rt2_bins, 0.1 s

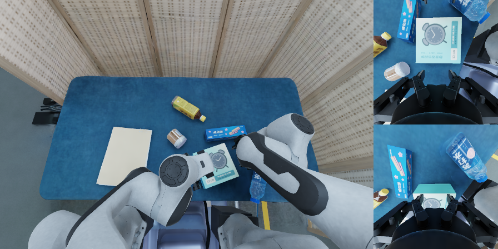R 306 -225 140, -11 23 -97, -92 -39 1, 67. L 230 -33 143, 10 -18 -98, -91 -40 -2, 66. Camera 163 -1 857, 36 1 -93, 6 -100 1

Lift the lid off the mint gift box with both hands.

0 128 129 116 128 128 128 55 128 127 116 128 128 128 57
